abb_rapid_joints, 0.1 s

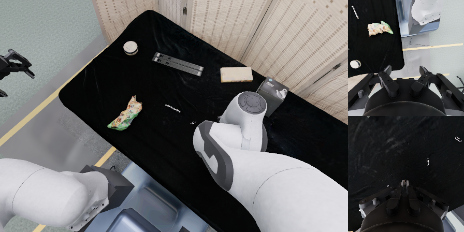R joints 8 16 13 -134 -9 149 20, 484 -56 79, 2 -1 -100, -59 -81 0, 7. L joints 19 -49 36 -149 27 104 90, 157 553 314, 0 0 -100, -99 14 0, 85. Camera 207 -15 821, 29 21 -93, 60 -80 0
T_ROB_R: MoveAbsJ [7.9,15.7,13.4,-133.8,-9.4,149.4,20.5], vmax, fine, tool0;
T_ROB_R: g_MoveTo 7.0;
T_ROB_L: MoveAbsJ [18.8,-49.0,36.4,-149.0,27.3,104.2,90.3], vmax, fine, tool0;
T_ROB_L: g_MoveTo 84.9;

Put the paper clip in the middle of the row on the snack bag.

T_ROB_R: MoveAbsJ [10.9,12.8,15.3,-134.6,-6.3,146.8,28.7], vmax, fine, tool0;
T_ROB_R: g_MoveTo 0.0;
T_ROB_L: g_MoveTo 85.0;
